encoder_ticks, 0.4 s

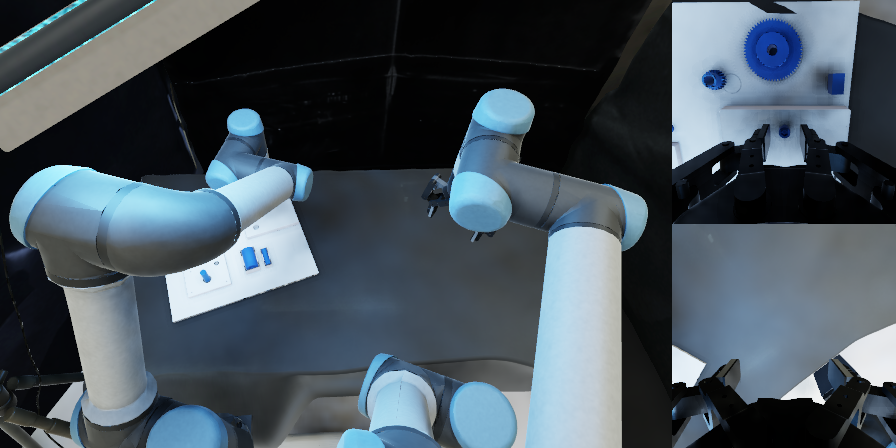R joints -205 -116 116 -90 -89 17, 335 -253 313, 1 1 -100, -66 -75 -1, 85. L joints -200 -61 99 -129 -90 -37, 622 162 57, 0 1 -100, 28 -96 0, 30. Camera -81 5 982, 54 -4 -84, -7 -100 0
-284,726,3364,1024,1032,2238,85,-232,1352,3180,586,1027,1630,30

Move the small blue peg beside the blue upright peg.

-284,726,3364,1024,1032,2238,85,-231,1364,3187,569,1028,1630,31
